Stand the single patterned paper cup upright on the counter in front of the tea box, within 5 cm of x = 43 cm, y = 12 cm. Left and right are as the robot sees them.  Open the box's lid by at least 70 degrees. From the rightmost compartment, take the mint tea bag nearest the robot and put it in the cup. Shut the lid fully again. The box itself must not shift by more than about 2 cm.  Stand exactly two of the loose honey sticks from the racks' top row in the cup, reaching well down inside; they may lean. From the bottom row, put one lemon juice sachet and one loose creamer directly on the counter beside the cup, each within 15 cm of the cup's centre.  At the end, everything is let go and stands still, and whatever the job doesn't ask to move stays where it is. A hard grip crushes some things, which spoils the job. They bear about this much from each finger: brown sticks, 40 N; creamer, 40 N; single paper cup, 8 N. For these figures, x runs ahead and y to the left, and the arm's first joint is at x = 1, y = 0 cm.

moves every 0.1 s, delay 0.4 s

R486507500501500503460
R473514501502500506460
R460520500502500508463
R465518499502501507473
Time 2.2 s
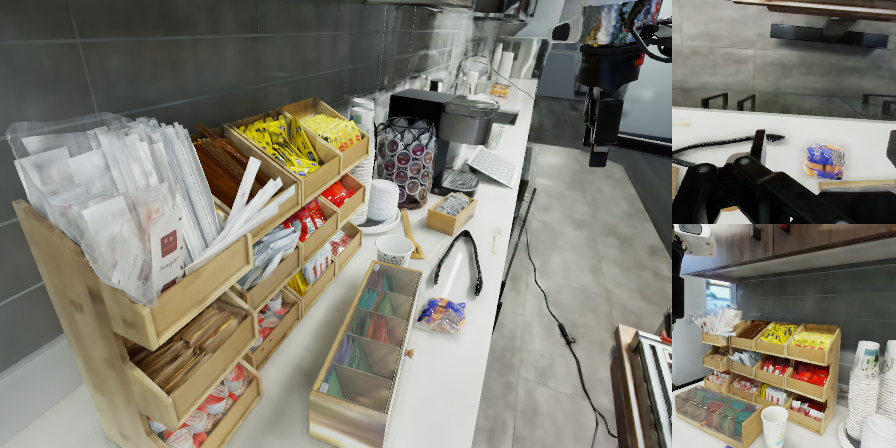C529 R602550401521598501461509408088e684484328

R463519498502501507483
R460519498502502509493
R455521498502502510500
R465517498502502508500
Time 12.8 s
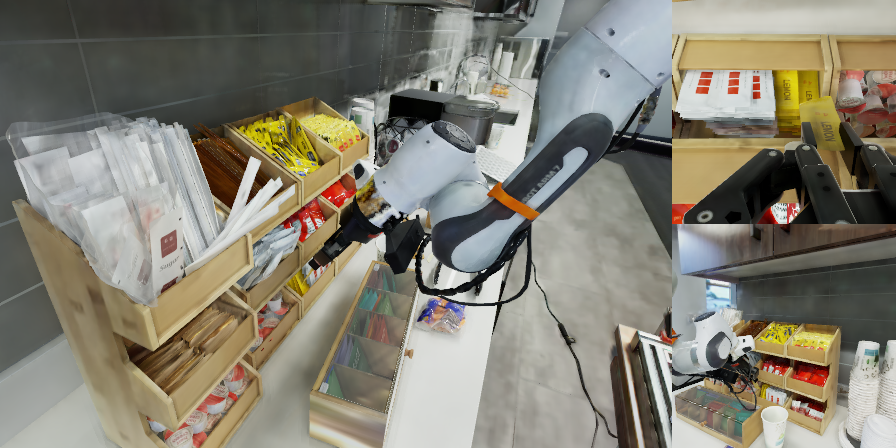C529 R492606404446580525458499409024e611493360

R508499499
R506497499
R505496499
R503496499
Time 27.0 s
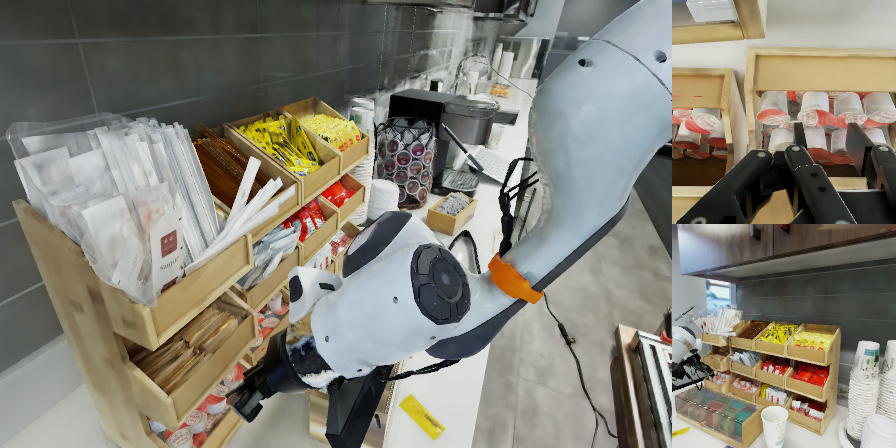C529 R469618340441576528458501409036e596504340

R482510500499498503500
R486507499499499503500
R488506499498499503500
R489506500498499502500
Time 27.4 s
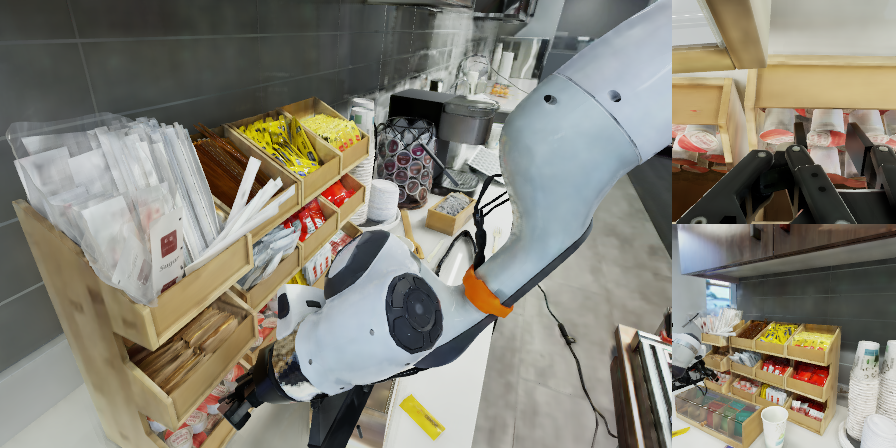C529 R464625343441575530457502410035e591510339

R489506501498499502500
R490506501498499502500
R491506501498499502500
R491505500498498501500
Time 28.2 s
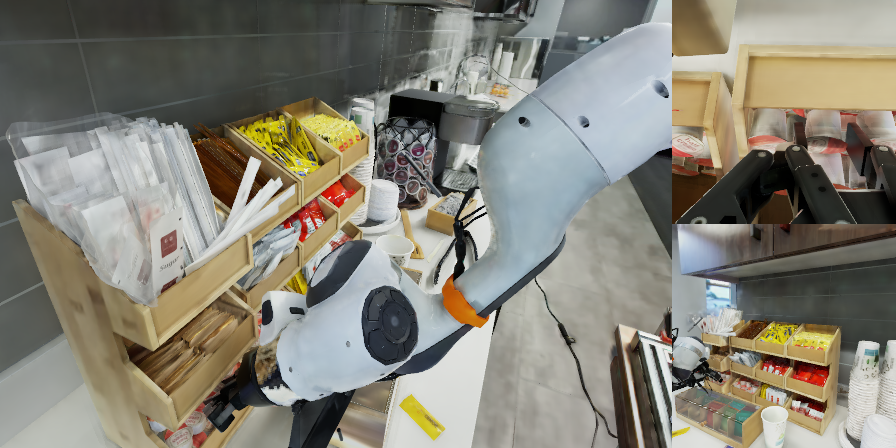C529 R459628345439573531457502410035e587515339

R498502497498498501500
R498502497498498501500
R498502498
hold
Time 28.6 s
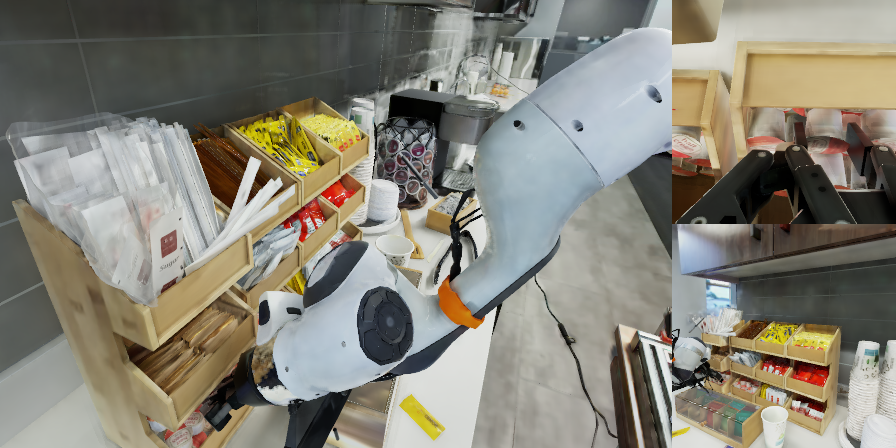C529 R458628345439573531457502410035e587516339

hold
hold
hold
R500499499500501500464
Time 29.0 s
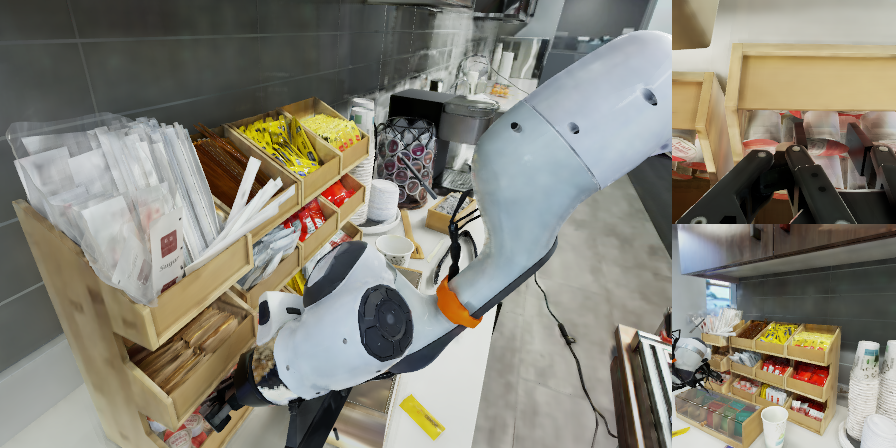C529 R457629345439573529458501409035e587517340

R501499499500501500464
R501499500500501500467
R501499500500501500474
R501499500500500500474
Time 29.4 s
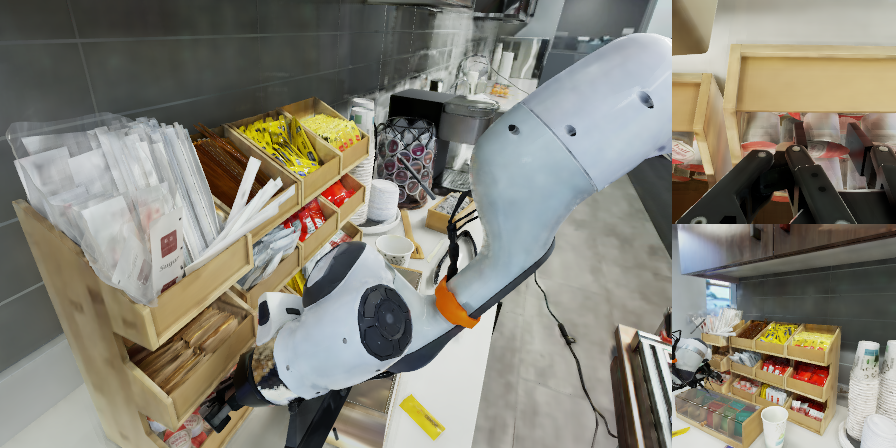C529 R457629345438573528458500409034e586517340

R501499501500500500474
hold
hold
hold
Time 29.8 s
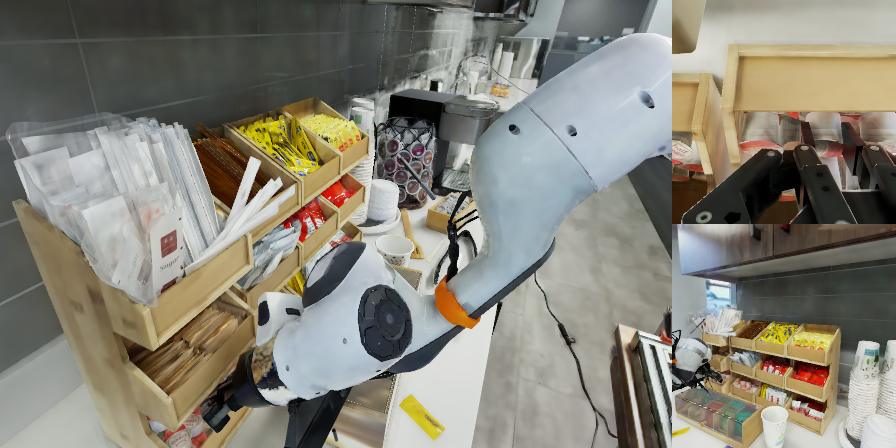C529 R457629344438573528458500409026e586517339

hold
R506494499501500502490
R510488496503500505490
R515482493503500506490
R521476490502500505490
R528470488500501501490
R534466488499501498490
R537462490498501495490
R540459491497501492490
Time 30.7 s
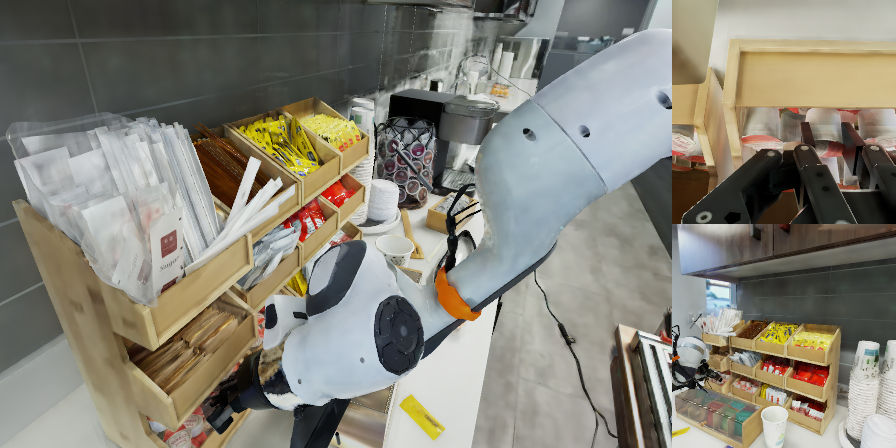C529 R458627343434569530459500409026e588516337

R533470494499501492490
R527482497500501494490
R521493501501500495490
R515500502501500496490
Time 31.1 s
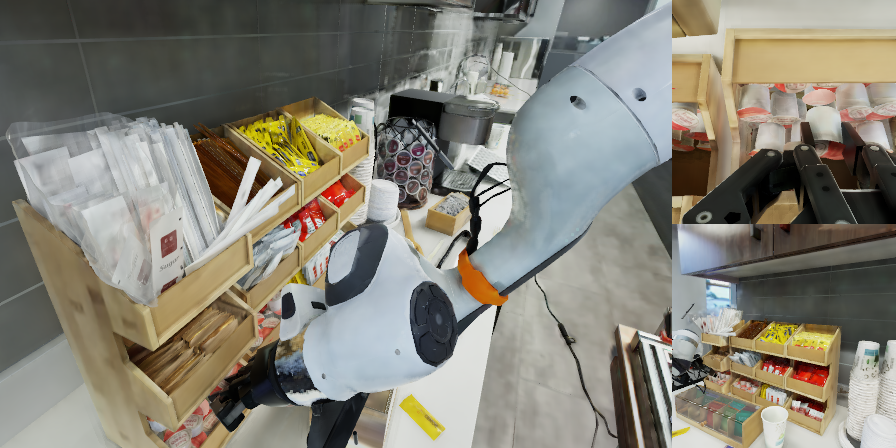C529 R463618339434569529459498409026e593508335

R510499503501500497490
R509498502501500497490
R507498502
R505497501
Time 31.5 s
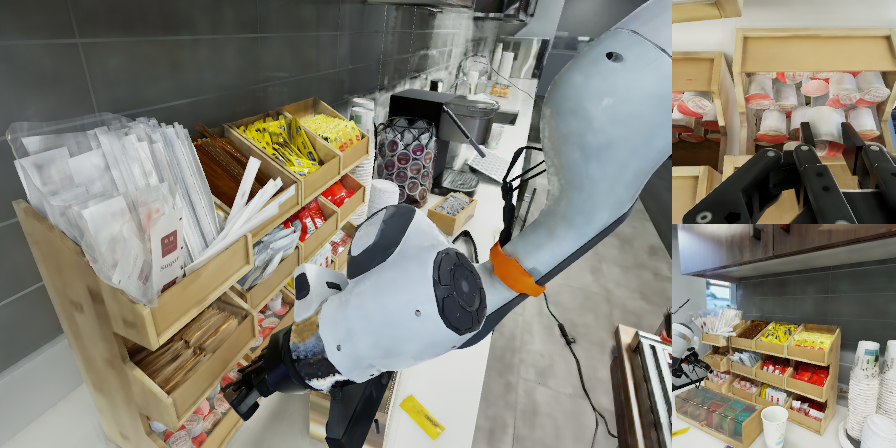C529 R468612338436572528458498409026e598502336

R503498500
hold
hold
hold
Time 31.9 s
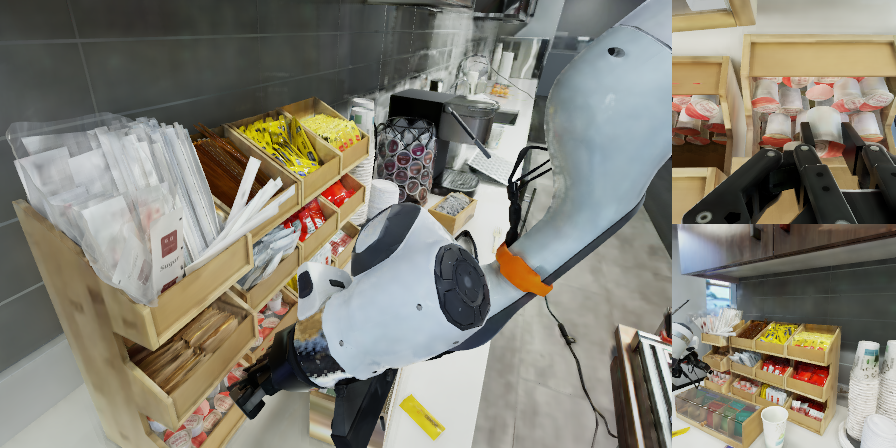C529 R470612338438573528458499409026e599501337

hold
R498501500
R498501500
hold
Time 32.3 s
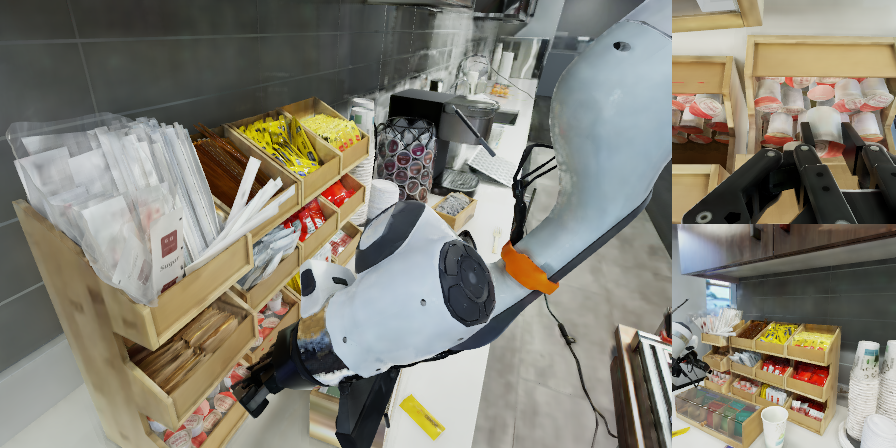C529 R471612338438573529458500409026e600500337

R498501500
R498501500
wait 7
R512498495499503499490
R526494490498506497490
R540491485498509496490
R540489485498507496490
R547486487499508496490
R553485490498509496490
R559486492498511496490
R549487494498509497490
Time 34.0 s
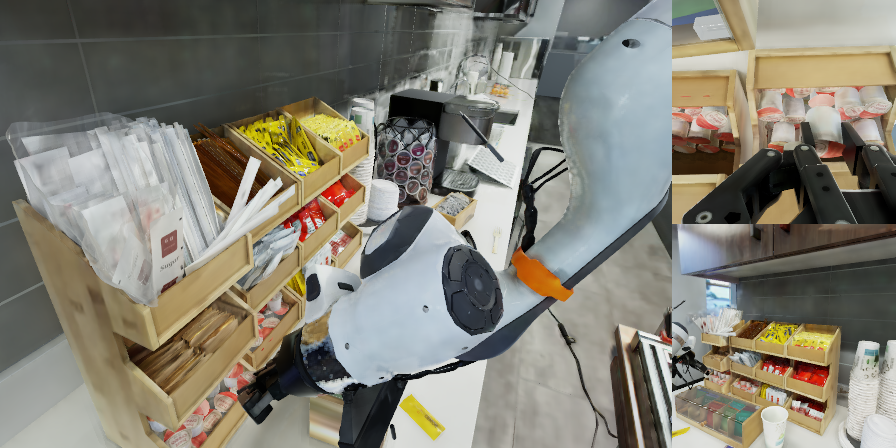C529 R474612336442575530453499412026e602498337

R551489496498510498490
R554490498498512498490
R559492499498514498490
R550492498498511499490
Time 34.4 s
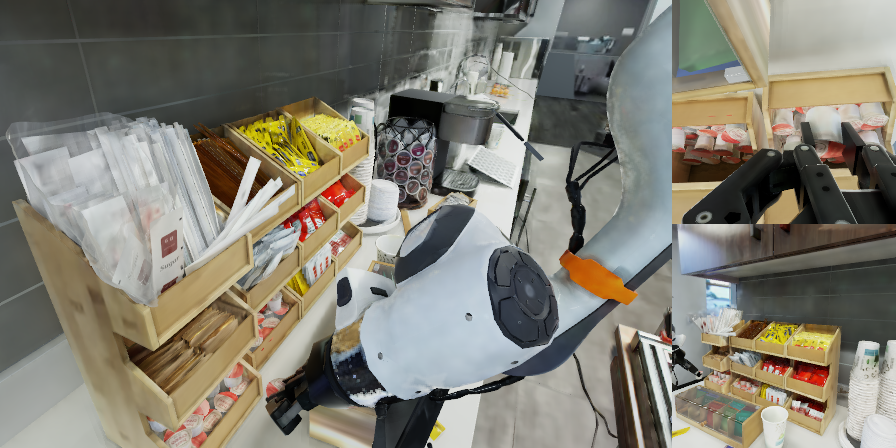C529 R485610333447578534446500416026e609493336

R551492499498512500490
R553492501498513500490
R558493502498515500490
R548492500498512500490
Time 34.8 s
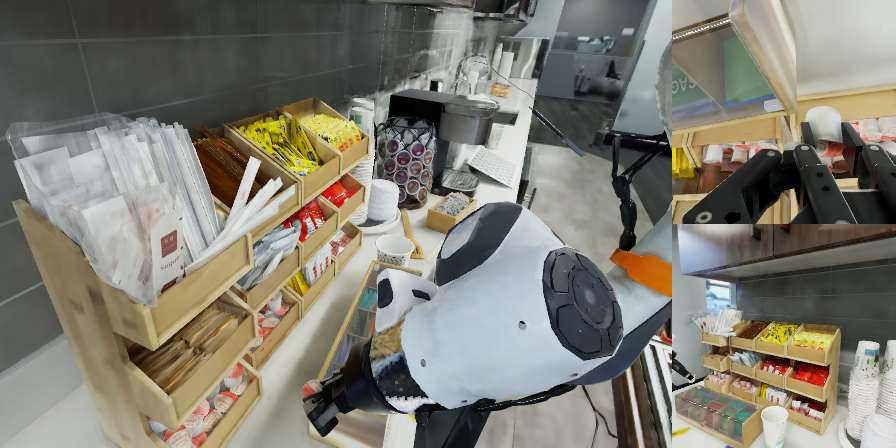C529 R497609332454580538437501422026e616489336

R550493501498512500490
R552493503498513500490
R557495504498514500490
R545494502498510501490
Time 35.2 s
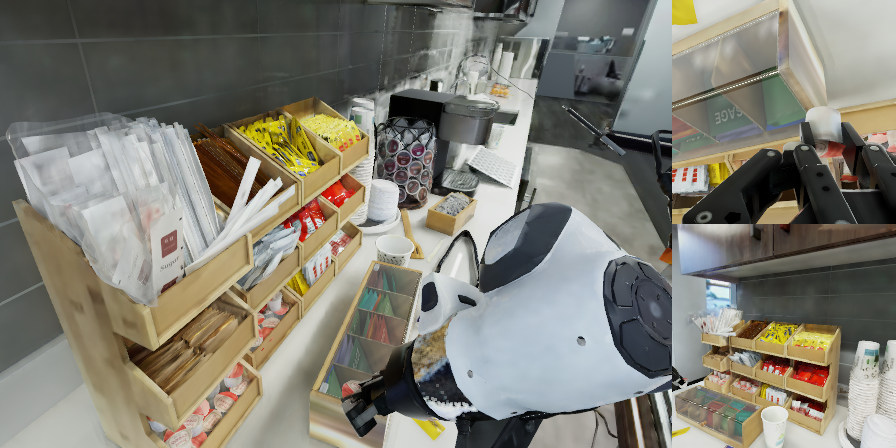C529 R510609332460581542429501430026e623485337

R543499508499509502490
R542504515500509503490
R540507518501508503490
R535512525503505504490
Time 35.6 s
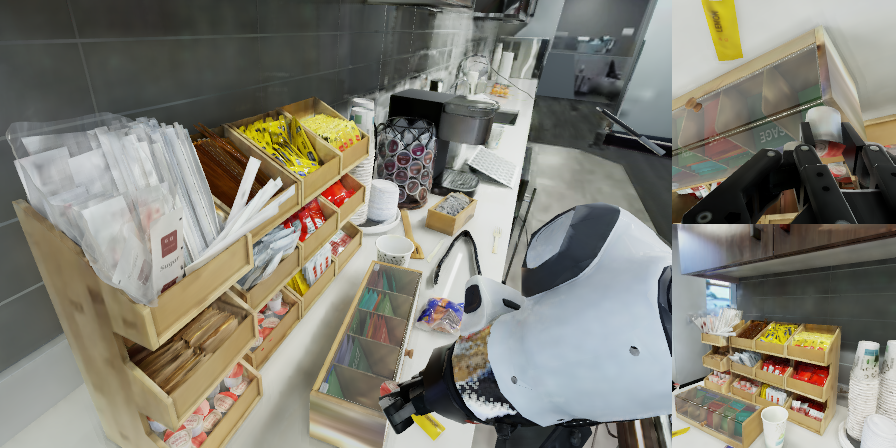C529 R522610333467582546421502439026e629482338

R528516531504503505490
R525520537504502505490
R518515528502501504490
R516518526501500504490
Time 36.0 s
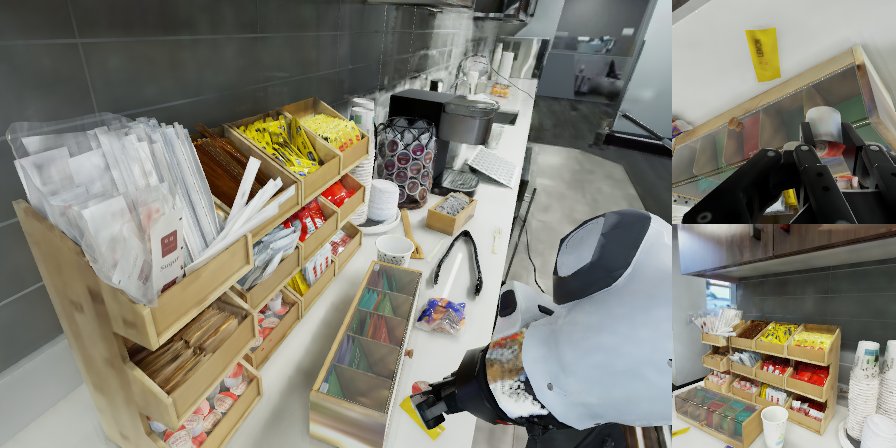C529 R533613336471582548416502446026e633481339

R514521525501499505490
R515526527501499505490
R513523520500499504490
R510525515499500503490
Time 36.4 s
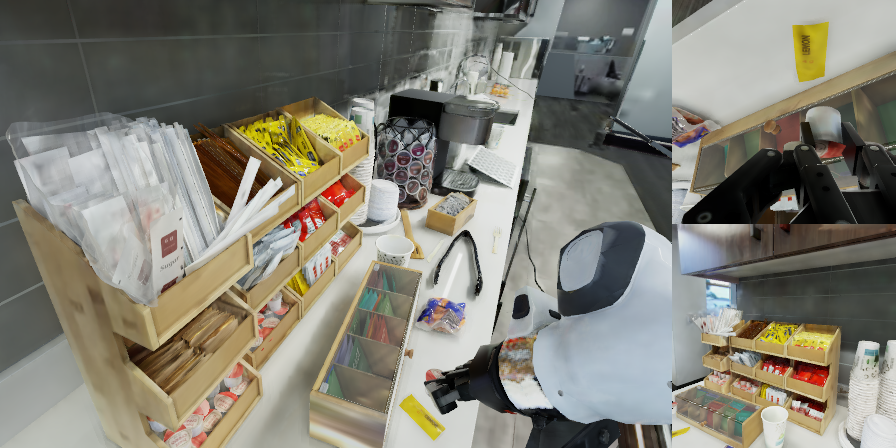C529 R539618347470579554415503448026e633481341

R507525510498499503490
R506525508498499503490
R505522506498499502490
R504520503497500502490
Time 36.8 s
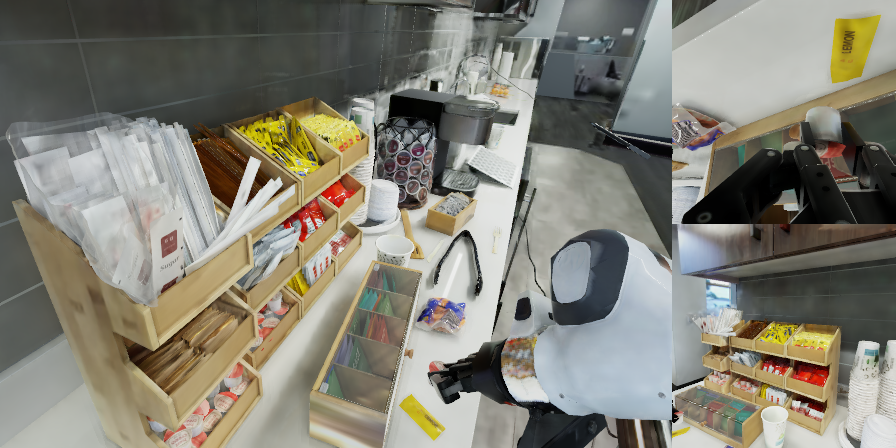C529 R543624355468576557415503448026e630482341

R501517500497499502490
R499515499497499502490
R498514499497499501490
R497513499497499501490
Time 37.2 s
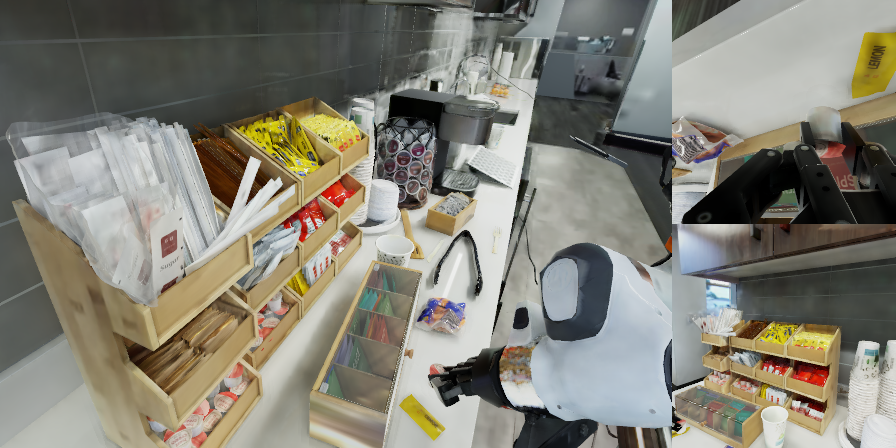C529 R545630359467574558415503448026e626483341

R497512499497499501490
R497513499497499502490
R498511498497499502490
R498509498496499502490
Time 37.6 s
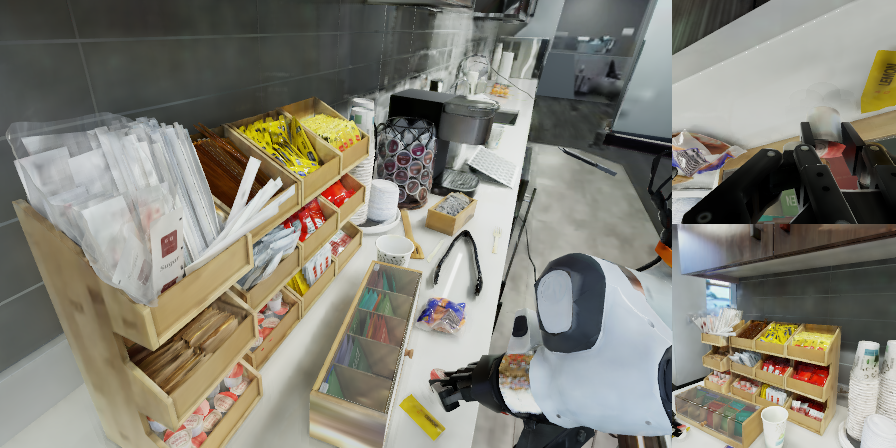C529 R546634359467574558415503448026e623485340

R498506497496499501490
R498504497497499501490
R498503497497499501490
R498503497497499501490
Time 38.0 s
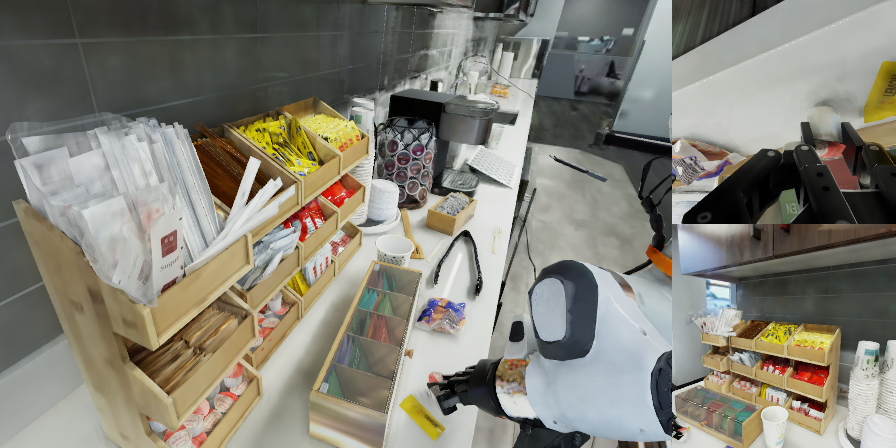C529 R546636360467574558415503448026e620486340

R499502498497499501490
hold
hold
R500500500500500501518
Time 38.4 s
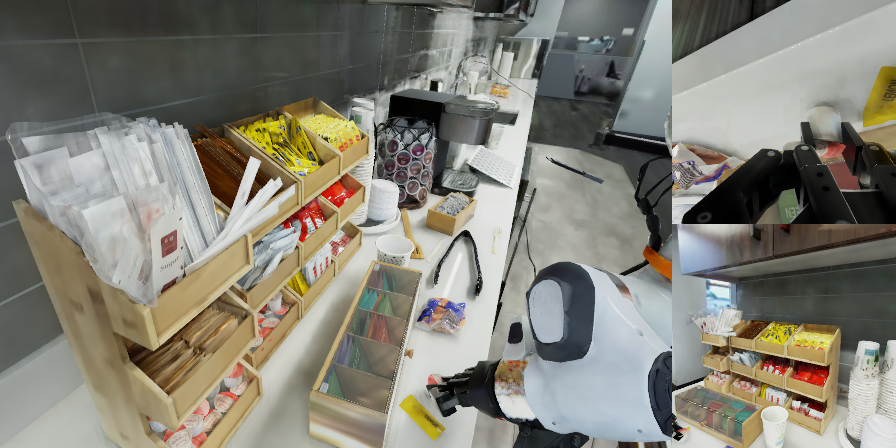C529 R545637359467575557415502448026e619486340

R500499499500500500518
R501499499500500500518
R501498499500500500511
R502486497494499496500
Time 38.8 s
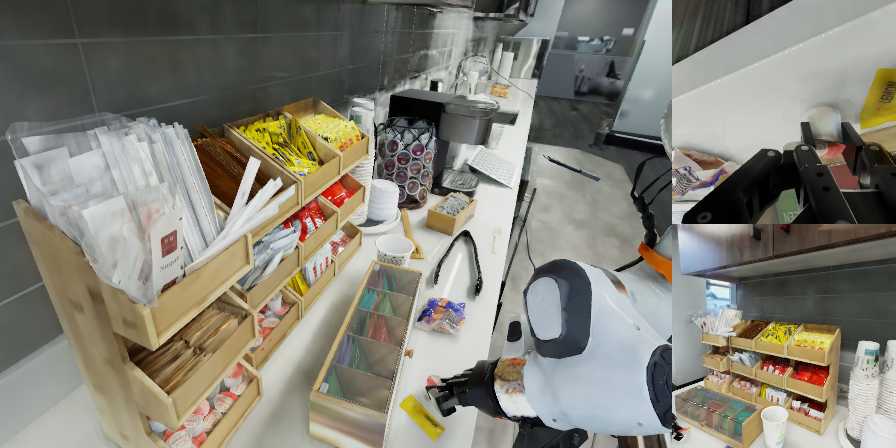C529 R545637359466576556415500447026e619486340

R503475496487498492500
R502466499484495489500
R501458503483493488500
R503462508485488489500
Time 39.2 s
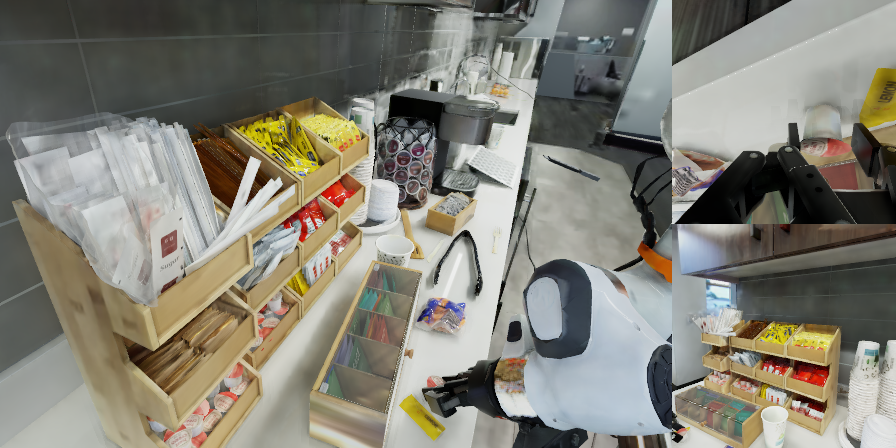C529 R545637359466576555415500447044e620486341

R505469509486484489500
R506478512489480490500
R505484514491477491500
R504489515493476493500
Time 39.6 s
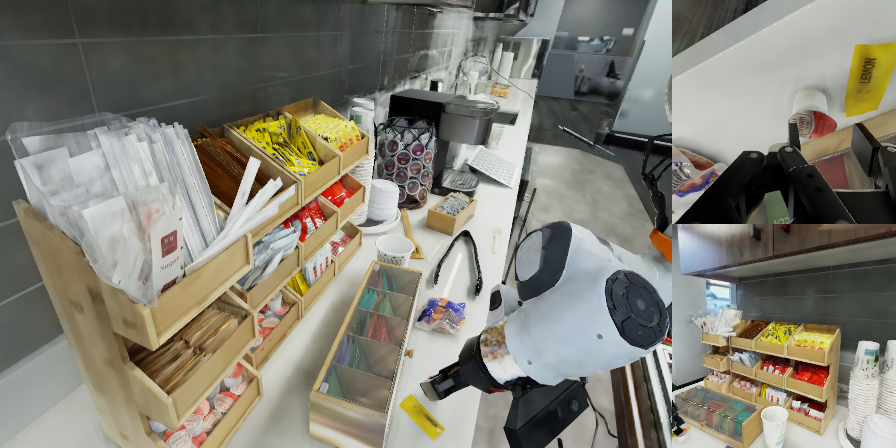C529 R543631358473587541417500444044e626483345

R503491515495475494500
R505494510497481496500
R505495508498482498500
R505495506499483499500
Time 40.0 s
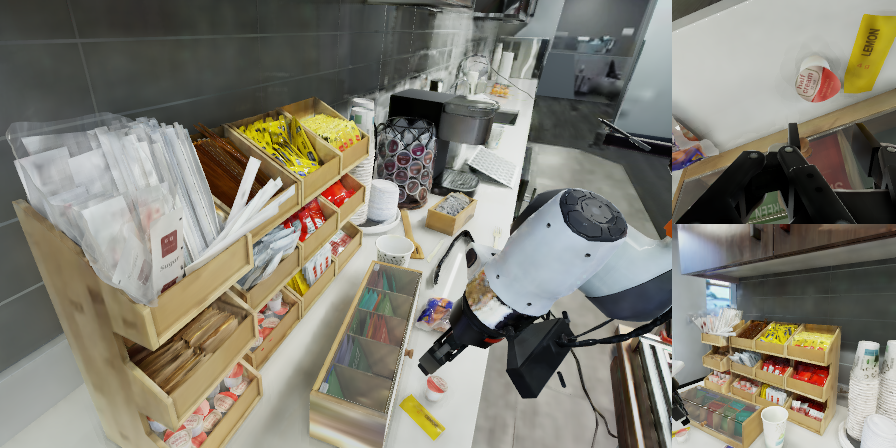C529 R541625363475594525429500430044e633481349

R505496506499483499500
R506496505500488499500
R506497504500488499500
R506497504500487499500
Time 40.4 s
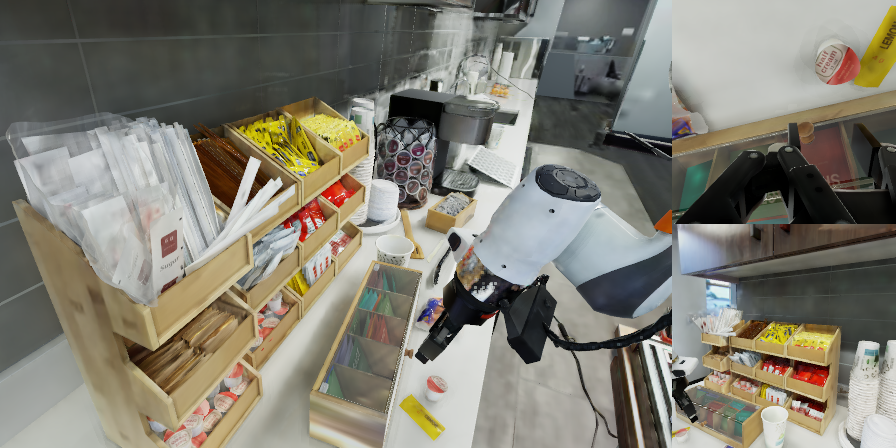C529 R540624367474595517444500417044e634481350

R506497504500489499500
R506497503500490500500
R506498502500491500500
R506498501499493499500
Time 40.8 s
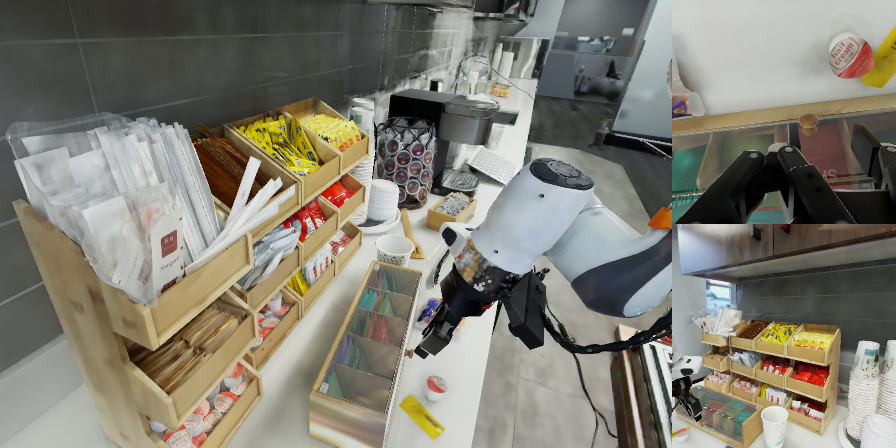C529 R539623369472595514455500411044e634481351

R507499501499494499500
R506498498499496499500
R506499495499497499500
R507499494
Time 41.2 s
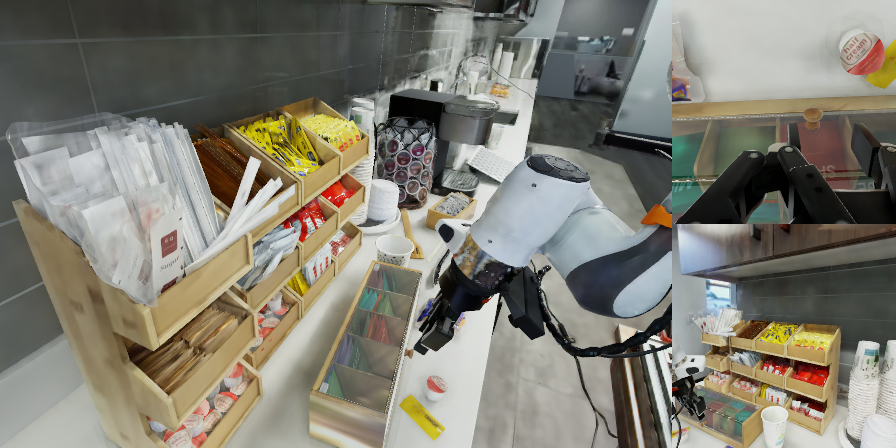C529 R539623371471595512464500407044e634481351

R506499493
R506499493
R506498494
R505498495
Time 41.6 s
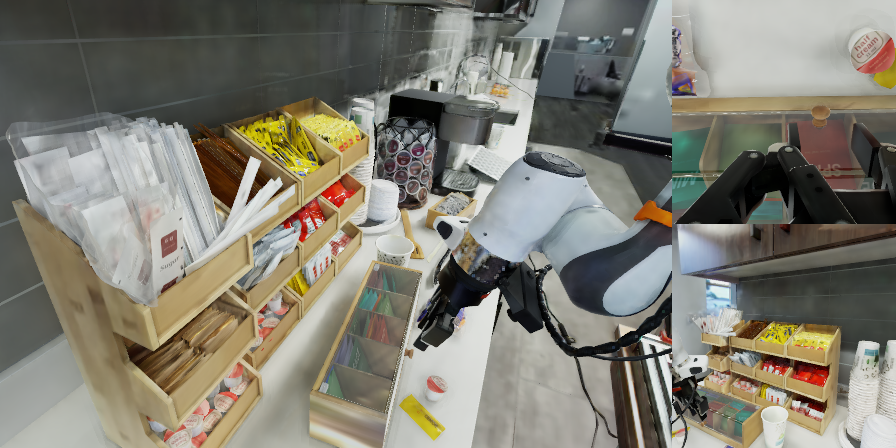C529 R539622373471595511466500406044e634481351

R503497497
R502498499
hold
hold
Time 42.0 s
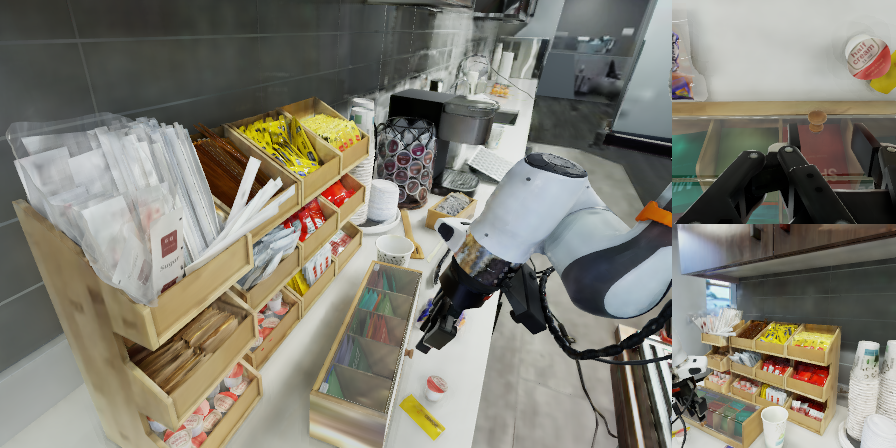C529 R540623371471595510467500405044e634481351

hold
hold
hold
hold
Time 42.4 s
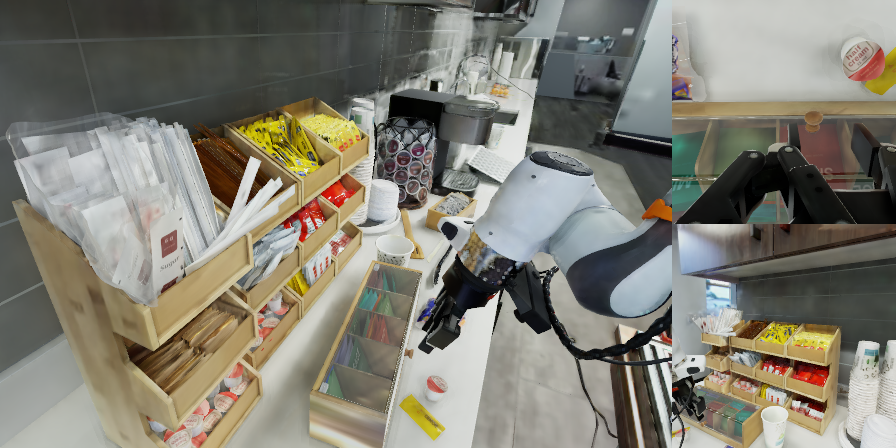C529 R540622371470595509468499405044e636480351

hold
hold
R496510502501500500491
R494517503501499500491
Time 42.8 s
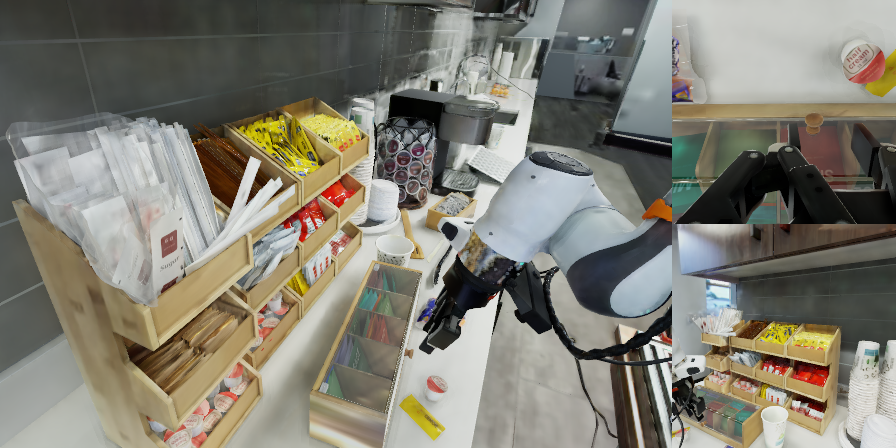C529 R541622371471595509468500405044e636480351

R493523503501499500494
R490526504
R489522504
R489520505
R489517506
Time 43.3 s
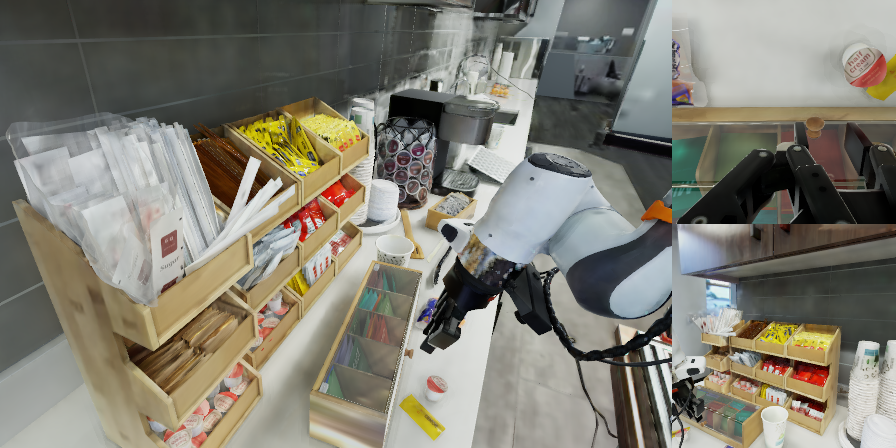C529 R541624371472596509468500405034e635481351

R489516506
R490516506
R491514505
R491514505
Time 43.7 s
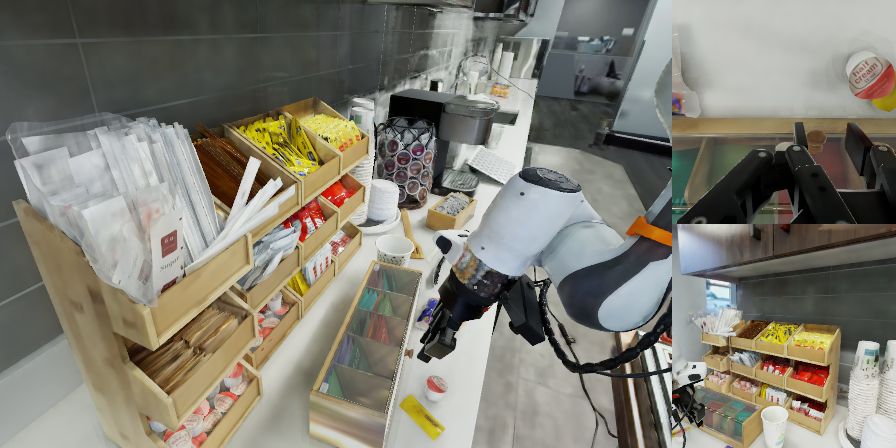C529 R540628371473596509468500405035e629482350

R491514505
R491512504
R492510504
R493508504
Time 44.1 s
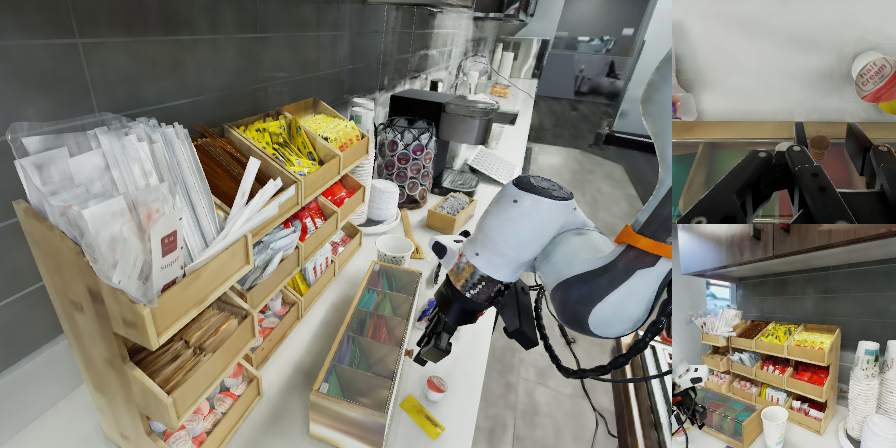C529 R540631371473596510468501405035e625484350

R494506504
R494505504
R494505503
R495506503
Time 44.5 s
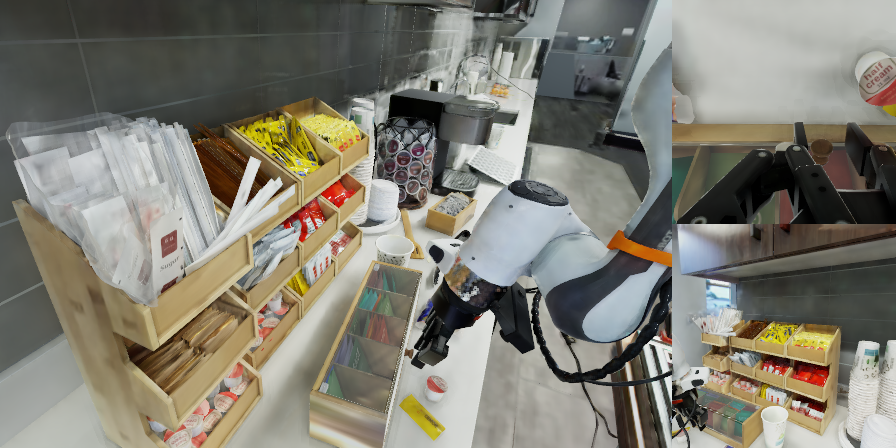C529 R539633371473596510468501405035e623485351

R497505502
R498503501
hold
hold
